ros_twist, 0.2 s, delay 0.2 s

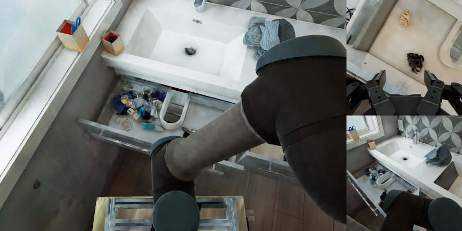R 376 -410 -24, 17 9 -98, 52 -85 1, 66. Camera -12 -7 814, 41 15 -90, 31 -95 -2

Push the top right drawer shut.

twist: {linear: {x: -0.153, y: 0.013, z: -0.090}, angular: {x: 0.03, y: -0.13, z: -0.59}}
gripper: {position: 0.056}
